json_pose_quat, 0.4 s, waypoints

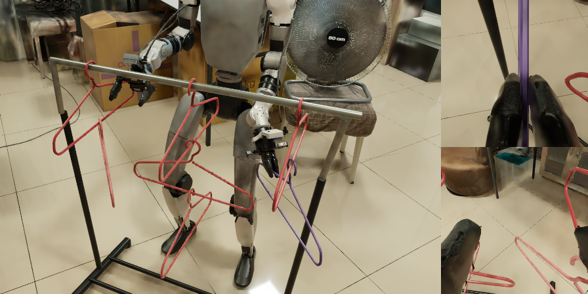R 375 -153 823, 93 17 -33, 17 -98 -1, 79. L 288 264 663, 56 55 -62, 69 -72 -1, 7. Camera 1146 467 1317, -77 -33 -55, -42 91 5
{"right": {"position": [0.375, -0.153, 0.823], "rotation": [0.055, -0.813, -0.068, -0.575], "gripper": 0.079}, "left": {"position": [0.288, 0.264, 0.663], "rotation": [0.167, -0.837, -0.333, -0.401], "gripper": 0.007}}

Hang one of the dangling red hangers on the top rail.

{"left": {"position": [0.290, 0.260, 0.696], "rotation": [0.165, -0.835, -0.333, -0.405], "gripper": 0.000}}
